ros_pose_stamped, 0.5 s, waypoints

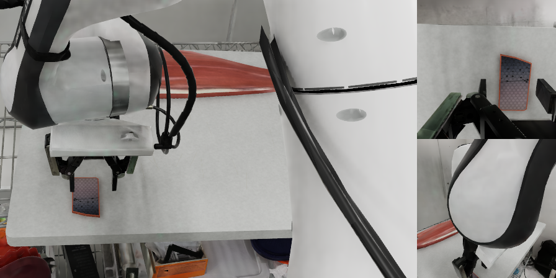R 533 198 74, -1 2 -100, -5 100 2, 61. Camera -126 180 744, 74 -18 -64, -13 -98 13
pose: {position: {x: 0.5327, y: 0.1978, z: 0.0743}, orientation: {x: 0.025, y: -1.000, z: -0.009, w: 0.004}}
gripper: {position: 0.0612}

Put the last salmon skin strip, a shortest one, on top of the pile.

pose: {position: {x: 0.5455, y: 0.2078, z: 0.0435}, orientation: {x: 0.020, y: -1.000, z: 0.002, w: -0.001}}
